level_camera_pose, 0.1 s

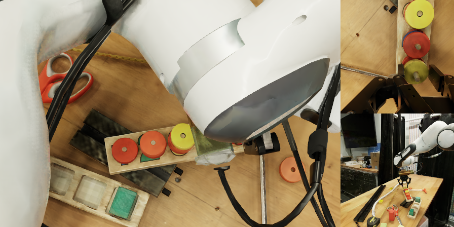R 94 619 155, -9 99 -10, -21 8 97, 36. Camera 677, 0 96 27, 100 0 0
R523655289491599490479508597036

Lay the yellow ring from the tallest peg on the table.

R524650289492599489480509597023
